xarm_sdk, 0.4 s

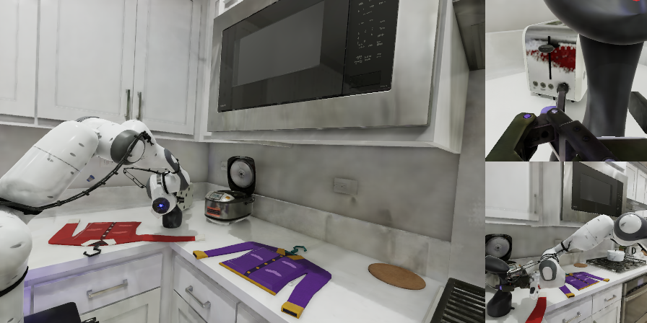R 676 481 158, 59 80 -10, 81 -59 1, 63. Camera 29 -705 440, 70 71 -4, 71 -70 7
arm.set_servo_cartesian([676.0, 481.4, 158.5, 176.5, -84.3, 57.2])
arm.set_gripper_position(617)

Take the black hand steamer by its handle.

arm.set_servo_cartesian([676.5, 480.2, 159.1, 176.3, -84.3, 57.3])
arm.set_gripper_position(29)
